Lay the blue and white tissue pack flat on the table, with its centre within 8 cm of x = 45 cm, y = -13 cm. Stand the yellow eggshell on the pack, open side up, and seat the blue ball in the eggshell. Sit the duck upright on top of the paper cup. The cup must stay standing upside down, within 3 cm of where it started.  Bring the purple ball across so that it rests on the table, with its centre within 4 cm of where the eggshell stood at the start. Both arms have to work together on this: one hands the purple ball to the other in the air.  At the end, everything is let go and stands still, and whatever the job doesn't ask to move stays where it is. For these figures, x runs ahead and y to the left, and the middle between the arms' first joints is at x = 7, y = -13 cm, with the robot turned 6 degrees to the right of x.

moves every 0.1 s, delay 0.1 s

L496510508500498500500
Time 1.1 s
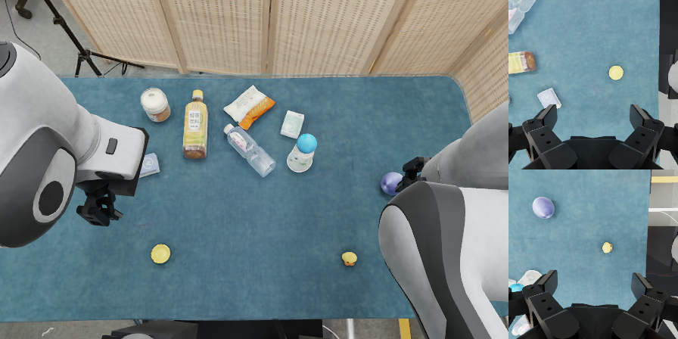C568 R564640279503600501493501400085e554555160 L442640289501600500489500401085e430555172

L493520517500496500500
L490528522500494500500
L491526522500494500500
L492523519500495501500
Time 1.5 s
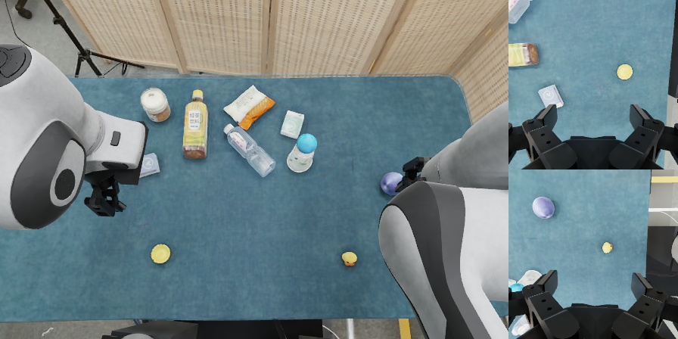C568 R564640279503600501493501400085e554555160 L439648296502600500496500400085e431552181

L491523519499495501500
L491525520499495500500
L491525521500495500500
L492525519500495500500
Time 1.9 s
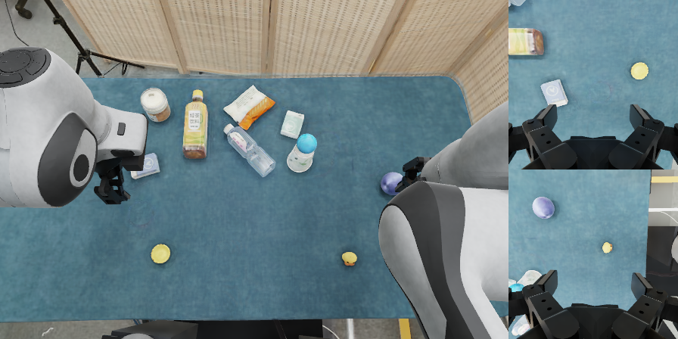C568 R564640279503600501493501400085e554555160 L435658304501600500503500400085e433548194

L493525518500495501500
L492525519500494501500
L491525519500494500500
L491526519500495500500
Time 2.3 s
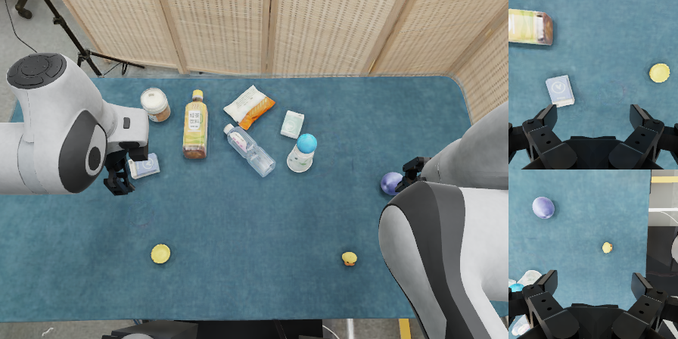C568 R564640279503600501493501400085e554555160 L432668311501600500511500401085e433547208

L492526519500495500500
L493527518500495500500
L493527518500495500500
L492527518500494500500
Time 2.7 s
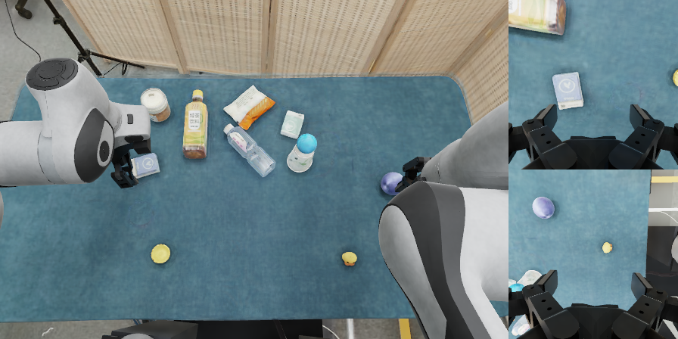C568 R564640279503600501493501400085e554555160 L429680318500600500519500402085e432548223

L493526518500494500500
L494524516500495500500
L495521513500496500500
L496516510500497500500
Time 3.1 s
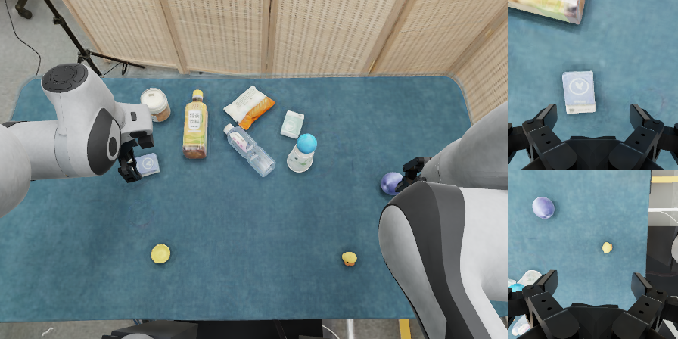C568 R564640279503600501493501400085e554555160 L426690325500600500526500403085e432552236

L498509506
L498507505500498500500
L498508505
L497510506
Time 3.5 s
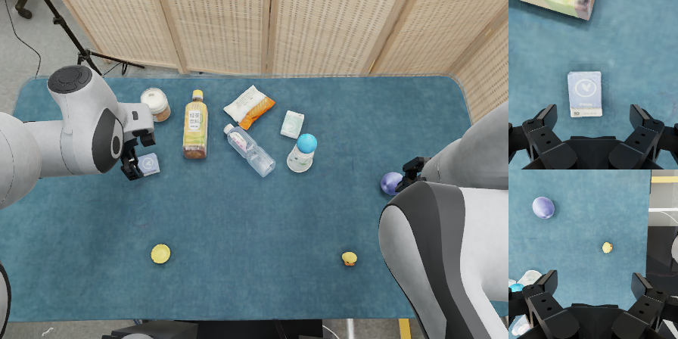C568 R564640279503600501493501400085e554555160 L425694328500600500529500404085e431554241

L498509505500498500500
L498506505
L498506504
L498508504499499500500
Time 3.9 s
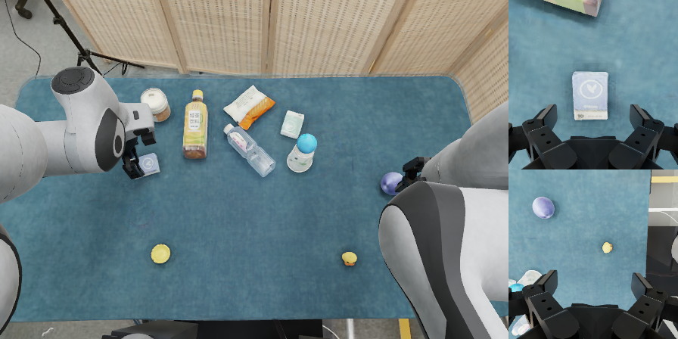C568 R564640279503600501493501400085e554555160 L424697330500600500530501405085e431555245

L498507503
L499503503
hold
hold
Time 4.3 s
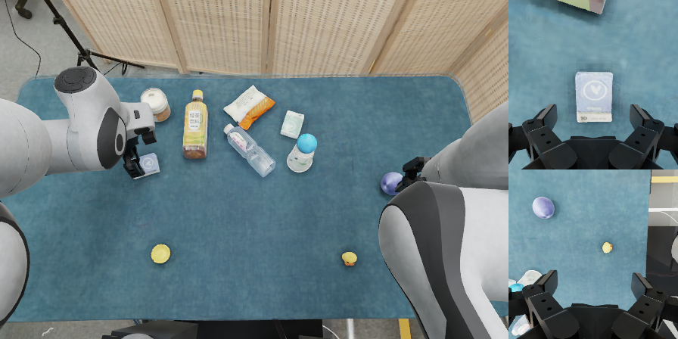C568 R564640279503600501493501400085e554555160 L423699331500600500531500405085e431557247

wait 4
L500510500
L501520500
L501524501501499500485
L502520501501500500485
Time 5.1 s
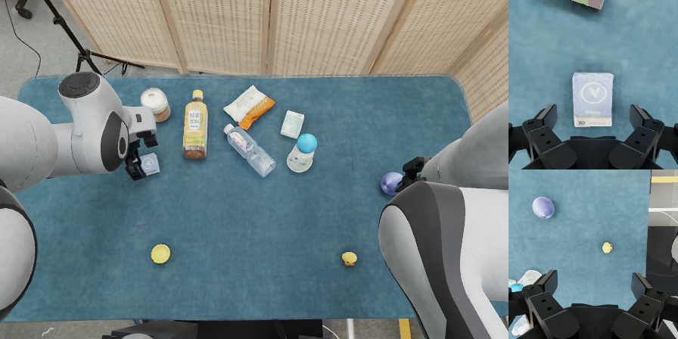C568 R564640279503600501493501400085e554555160 L423704330500600499532499405083e431558250

L501512501501500500488
L501511501
L501508501500500500460
L501505501500500500460
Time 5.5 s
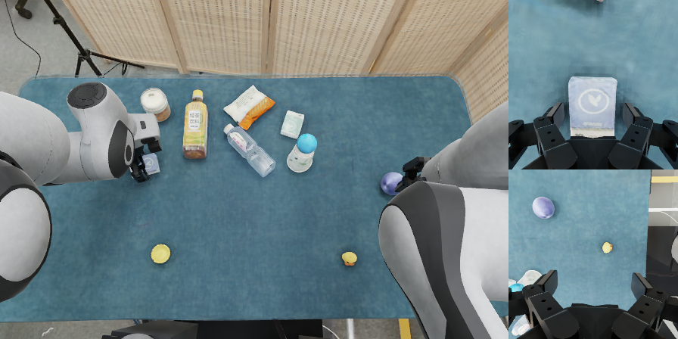C568 R564640279503600501493501400085e554555160 L424710330500600500532500405068e431561254

L501500502500500500460
L500499501500500500460
L500500500500500500460
L500500500500500500460
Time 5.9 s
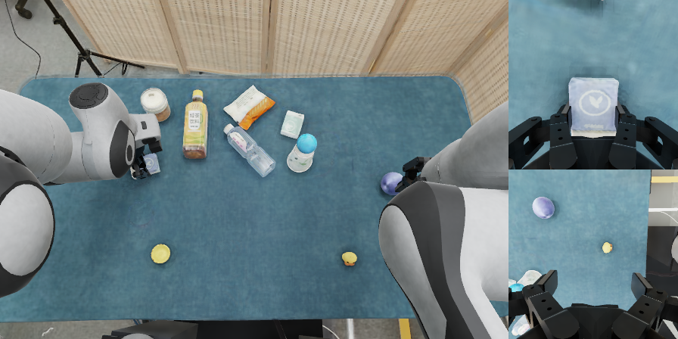C568 R564640279503600501493501400085e554555160 L424710331500600500532500405044e431562255

L500491500500500500460
L500482500500500500460
L500468499
L500462498
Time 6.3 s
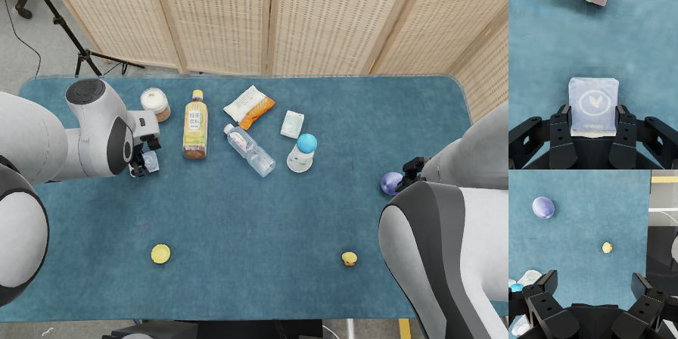C568 R564640279503600501493501400085e554555160 L424705331500600500532500405044e431560252

L500477498
L500494498
L500506499
L500502501
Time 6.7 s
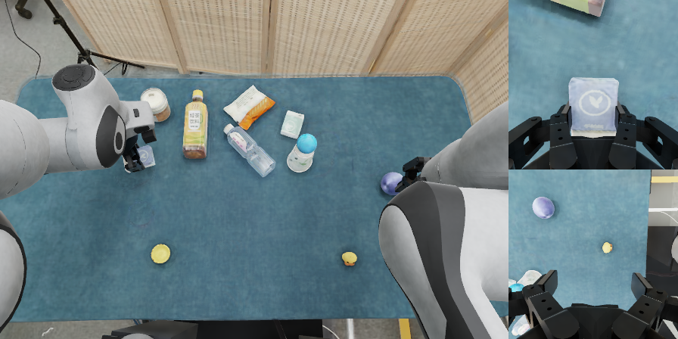C568 R564640279503600501493501400085e554555160 L424698330500600499532499405044e431556246

L500498501
hold
hold
hold
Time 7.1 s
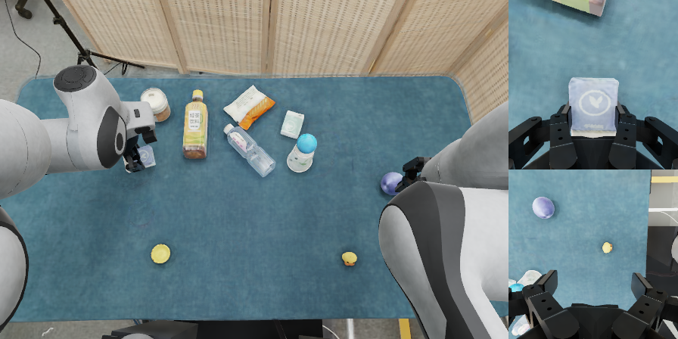C568 R564640279503600501493501400085e554555160 L424698331500600500532500405044e431556246

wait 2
L512500494500505500490
L524499488500510500490
L533498485501511499490
L530498486501511499490
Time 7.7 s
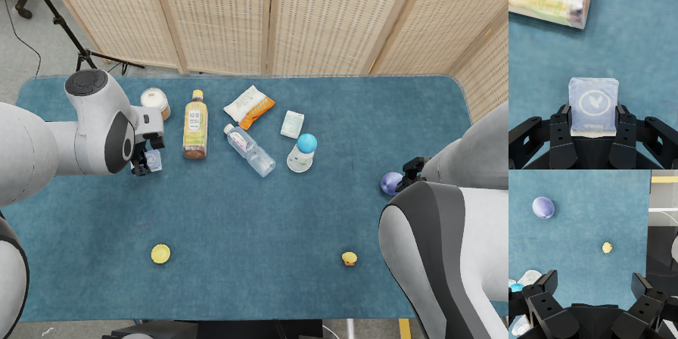C568 R564640279503600501493501400085e554555160 L431698327500600499523499403044e433555244

L527499486500511500490
L528500486500510500490
L530500487501510500490
L528500486501511500490
